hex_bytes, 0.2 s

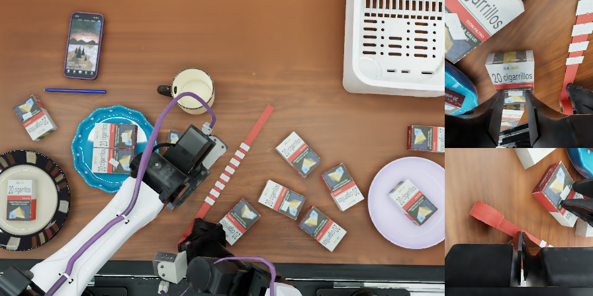R -76 825 -106, -64 67 38, -1 -50 86, 0. L -127 804 -25, 2 100 2, 74 0 -68, 30. Camera 844, -2 100 8, 100 2 0

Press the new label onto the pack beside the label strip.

800800800800800800FE37F8806800800800800A8C
